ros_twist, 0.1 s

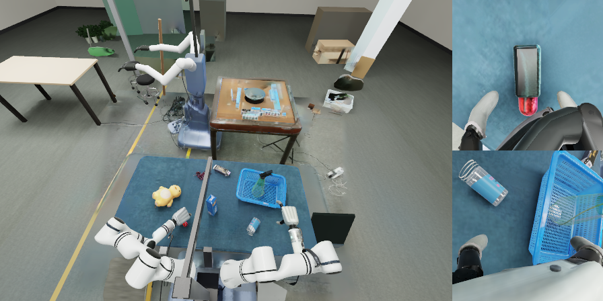R 328 -393 201, 43 39 -82, 88 1 47, 106, tips 0 67 144, -10 161 153, -14 80 84, -31 80 76, -48 86 70. L 323 222 63, 7 7 -100, 68 -74 0, 70, tips 18 78 136, 33 142 146, 27 79 93, 41 82 81, 57 89 63. Camera -101 -62 1304, 64 0 -77, 2 -100 2

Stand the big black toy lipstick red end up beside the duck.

right_twist: {linear: {x: 0.000, y: 0.000, z: 0.000}, angular: {x: 0.00, y: 0.00, z: 0.00}}
right_gripper: {position: 0.106}
right_thumb: {thumb_x: 0.000, thumb_y: 0.000, thumb_z: 0.000}
right_index: {index_x: 0.000, index_y: 0.000, index_z: 0.000}
right_middle: {middle_x: 0.000, middle_y: 0.000, middle_z: 0.000}
right_ring: {ring_x: 0.000, ring_y: 0.000, ring_z: 0.000}
right_little: {little_x: 0.000, little_y: 0.000, little_z: 0.000}
left_twist: {linear: {x: 0.001, y: 0.003, z: -0.002}, angular: {x: 0.00, y: 0.00, z: 0.00}}
left_gripper: {position: 0.068}
left_thumb: {thumb_x: 0.000, thumb_y: 0.000, thumb_z: 0.000}
left_index: {index_x: 0.000, index_y: 0.000, index_z: 0.000}
left_middle: {middle_x: 0.000, middle_y: 0.000, middle_z: 0.000}
left_ring: {ring_x: 0.000, ring_y: 0.000, ring_z: 0.000}
left_little: {little_x: 0.000, little_y: 0.000, little_z: 0.000}
